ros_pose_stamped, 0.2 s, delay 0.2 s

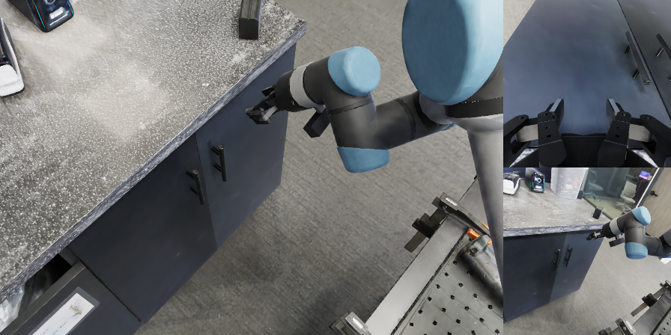R 692 -104 313, 60 8 -79, -11 99 1, 51. Camera 309 348 1154, 31 -35 -88, -74 -67 0
pose: {position: {x: 0.6920, y: -0.1041, z: 0.3128}, orientation: {x: -0.053, y: 0.945, z: 0.022, w: 0.321}}
gripper: {position: 0.0510}

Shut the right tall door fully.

pose: {position: {x: 0.6306, y: -0.0299, z: 0.3814}, orientation: {x: 0.002, y: 0.973, z: 0.001, w: 0.233}}
gripper: {position: 0.0849}
